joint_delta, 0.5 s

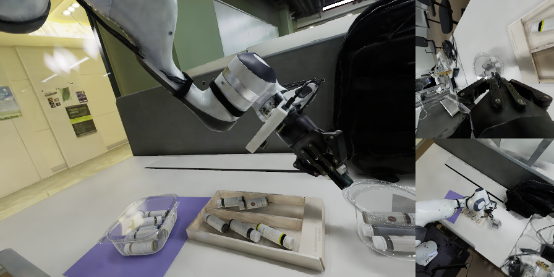R joints 1 51 -24 -90 -27 126 27, 582 -347 105, -31 -59 -75, 33 67 -67, 4. Camera 154 -334 341, 82 52 -24, 48 -85 -22

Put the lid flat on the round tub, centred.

R496523496514490521501496
